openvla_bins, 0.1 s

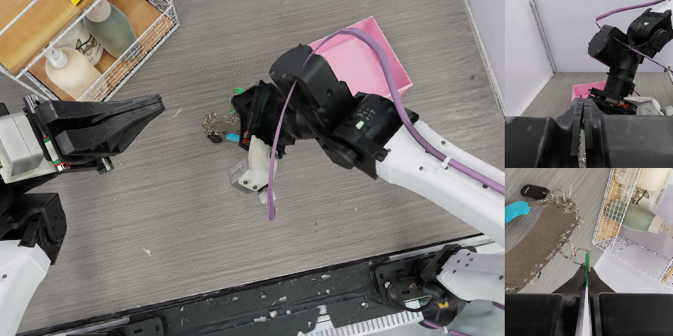R -24 -103 611, -74 -2 67, -62 -35 -70, 4. L -118 -70 425, 89 -43 -17, 43 90 -2, 0. Camera 764, 0 -18 -98

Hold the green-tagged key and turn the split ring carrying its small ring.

128 128 128 128 128 128 0 128 128 128 128 128 128 0
